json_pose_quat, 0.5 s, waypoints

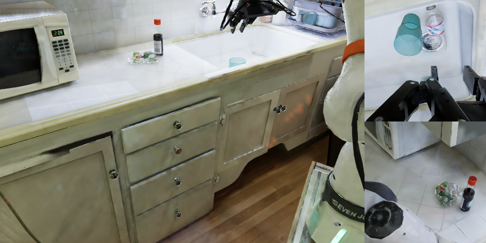R 515 -637 149, 34 -30 -89, 64 76 -1, 40. Camera 107 510 484, 42 -71 -56, -86 -51 0
{"arm": {"position": [0.515, -0.637, 0.149], "rotation": [0.216, 0.333, 0.914, -0.084], "gripper": 0.040}}

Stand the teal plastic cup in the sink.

{"arm": {"position": [0.507, -0.631, 0.147], "rotation": [0.204, 0.338, 0.916, -0.077]}}
